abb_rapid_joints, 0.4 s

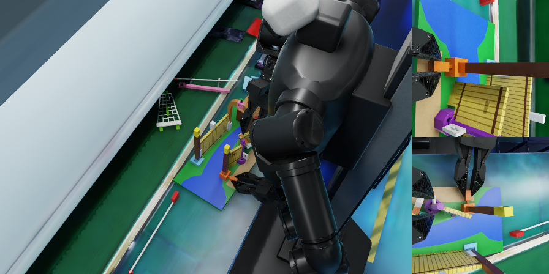R joints -18 -43 49 -157 -56 89 -11, 161 -11 161, 10 50 -86, 98 -18 1, 20. L joints 41 32 -47 -103 7 -20 46, 145 100 28, 87 -11 -49, -13 -99 0, 14. Camera -68 731 1265, 26 -50 -83, -89 -46 0
T_ROB_R: MoveAbsJ [-18.0,-43.4,49.3,-156.9,-56.1,88.7,-11.3], vmax, fine, tool0;
T_ROB_R: g_MoveTo 20.0;
T_ROB_L: MoveAbsJ [41.4,32.4,-46.5,-102.8,7.2,-20.0,45.8], vmax, fine, tool0;
T_ROB_L: g_MoveTo 13.7;

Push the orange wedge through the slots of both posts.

T_ROB_R: g_MoveTo 19.7;
T_ROB_L: MoveAbsJ [40.4,32.2,-46.2,-103.6,8.1,-18.5,45.2], vmax, fine, tool0;
T_ROB_L: g_MoveTo 0.0;
